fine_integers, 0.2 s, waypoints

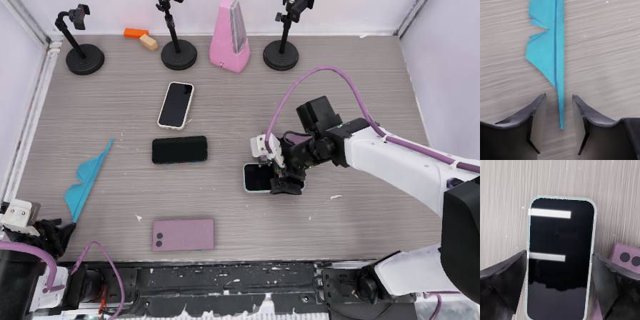R 244 -99 57, -8 70 -71, 99 11 -1, 76. L 130 388 39, 84 -18 -51, -21 -98 1, 32. Camera 15 -13 709, 38 -1 -92, 0 -100 1
24441,-9864,5691,-16487,-18406,-6743,7558,13048,38841,3881,26234,-2632,14915,3226

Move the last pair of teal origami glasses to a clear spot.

24432,-9689,3855,-16765,-18861,-6268,5968,13383,38996,2851,25796,-3216,15487,3211
